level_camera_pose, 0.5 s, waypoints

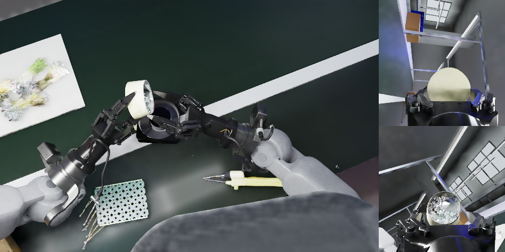R -78 731 270, -92 -29 27, 7 56 83, 88. L -107 725 277, 69 -20 70, -22 -97 -6, 77. Camera 954, 0 96 29, 100 0 0
R481683318408471527507556583088 L473681319569480570478403494077

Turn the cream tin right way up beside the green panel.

R475681319408471527506556583088 L473681319569480570478403494037
